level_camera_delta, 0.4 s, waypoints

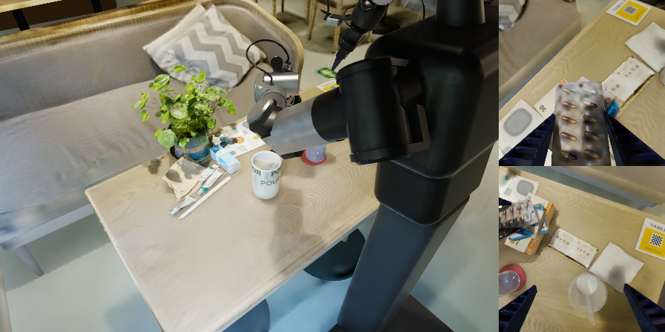R 307 584 1151, -34 91 22, 53 0 85, 102. L 120 715 1089, 17 67 73, 97 0 -24, 59. Camera 839, -1 68 73, 100 1 0

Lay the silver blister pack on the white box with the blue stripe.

R499500500500500500501 L505508506500500500497
